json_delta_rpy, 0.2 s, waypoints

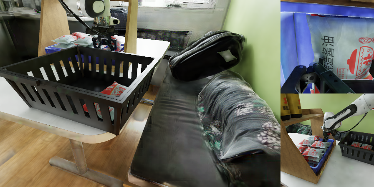R 784 187 68, 11 11 -99, -57 82 3, 71. Camera 248 -528 323, 67 54 -51, 65 -76 4

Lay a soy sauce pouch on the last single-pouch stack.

{"arm": {"position": {"x": 6.5, "y": 1.9, "z": 1.9}, "rotation": {"roll": -0.9, "pitch": -1.1, "yaw": -1.0}, "grip": 0.36}}
